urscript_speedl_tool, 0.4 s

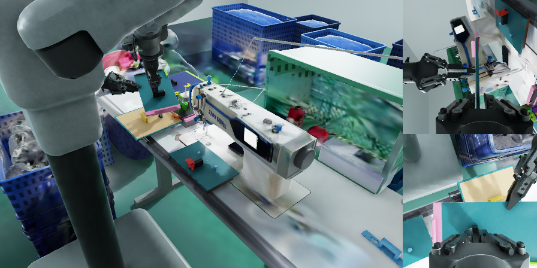R -164 498 956, -3 95 30, -33 -30 90, 11. L -229 501 1007, 98 9 -17, -4 95 31, 18. Camera 711, 0 58 82, 100 0 0

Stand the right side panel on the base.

speedl(in_tool([0.000, 0.000, 0.000, 0.00, 0.00, 0.00]), a=5) # right
rq_move(255) # right
speedl(in_tool([0.000, 0.000, 0.016, 0.00, 0.00, 0.01]), a=5) # left
rq_move(205) # left
